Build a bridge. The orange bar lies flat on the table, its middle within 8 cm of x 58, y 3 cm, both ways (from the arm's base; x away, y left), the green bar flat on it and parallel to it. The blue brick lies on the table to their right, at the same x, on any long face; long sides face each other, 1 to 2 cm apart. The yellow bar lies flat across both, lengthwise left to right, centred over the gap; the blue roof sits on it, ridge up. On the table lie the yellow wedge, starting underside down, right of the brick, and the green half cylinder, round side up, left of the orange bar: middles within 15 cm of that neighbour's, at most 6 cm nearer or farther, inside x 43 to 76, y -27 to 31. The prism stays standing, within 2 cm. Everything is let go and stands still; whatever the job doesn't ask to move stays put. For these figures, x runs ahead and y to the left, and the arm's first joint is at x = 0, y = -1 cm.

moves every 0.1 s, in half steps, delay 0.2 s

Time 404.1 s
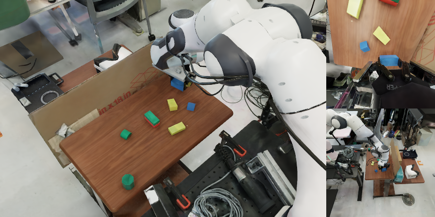C553 R512733455500600500419500558060e544600364

R462474410500522500490
R463480413501522498490
R463494418501520498490
R465502425501520498490
R469508436500518500490
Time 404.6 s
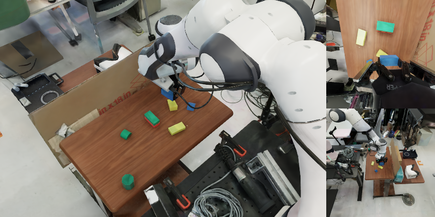C553 R502730438500600499426501568060e540591355

R476508450500516500490
R486504470503512500490
R493506484503510500490
R496510492503508500490
R498512496502508501490
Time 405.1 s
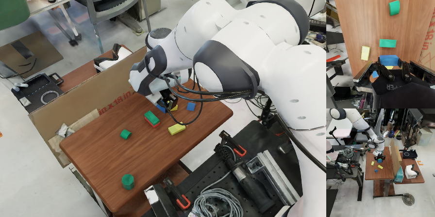C553 R497733428501600499432501574060e536590351

R496514499502508501490
R494518501502506501490
R490520500
R489524501502506501490
R489524501
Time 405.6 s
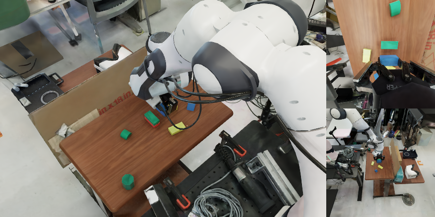C553 R498735426500600499435501576060e536590350

R489518504
R491512505
R489508507
R491506508
R491506508
